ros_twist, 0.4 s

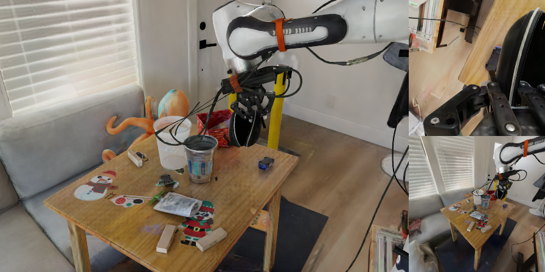R 483 -95 154, -34 -4 -94, 89 29 -34, 18. Camera 257 794 620, 36 -79 -49, -91 -42 0

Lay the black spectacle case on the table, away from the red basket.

twist: {linear: {x: -0.043, y: 0.106, z: -0.037}, angular: {x: 0.10, y: 0.06, z: -0.18}}
gripper: {position: 0.000}
